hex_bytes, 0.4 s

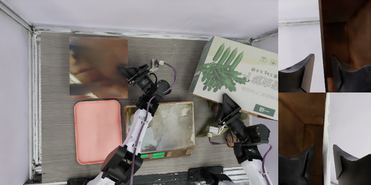R 480 665 -30, -57 26 78, -30 -95 10, 36. L 45 724 95, -64 11 76, 6 99 -8, 36. Camera 852, 17 99 -1, 99 -17 0

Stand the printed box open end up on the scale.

7F680C8067F97FB805B438068048037EA7F47EFB4E
